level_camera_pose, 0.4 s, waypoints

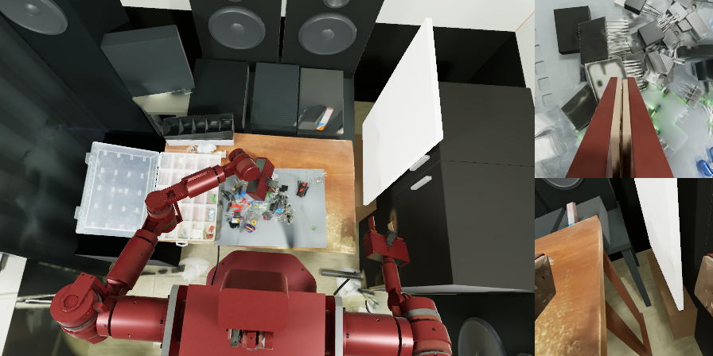R 418 1203 239, 6 37 93, 93 32 -19, 74. L 34 1286 386, 41 90 -12, -28 0 -96, 0. Camera 1311, 1 95 32, 100 -1 0
R605801310506537593593532481074 L509821346541590488472500404000

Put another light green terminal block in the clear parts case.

L507821349540591488473500404000
